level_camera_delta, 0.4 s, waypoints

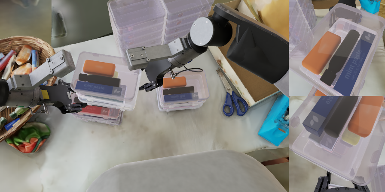R -10 664 285, -58 81 -8, -27 -10 96, 40. L -182 661 229, 54 81 22, 38 1 -93, 41. Camera 897, 0 94 33, 100 0 0

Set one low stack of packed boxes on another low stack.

R450514497500498503494 L466519498500502498493
